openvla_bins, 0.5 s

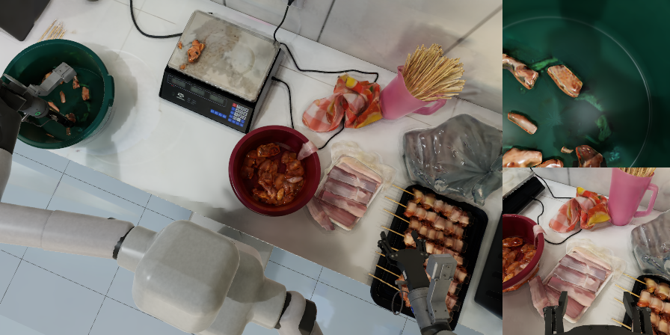R 372 174 790, -2 -72 70, 100 -2 1, 70. L -624 -158 1070, 0 13 99, 81 58 -7, 26. Camera 1078, 0 -12 -99

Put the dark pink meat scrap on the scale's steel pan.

128 128 128 128 128 128 255 164 85 58 162 143 118 82
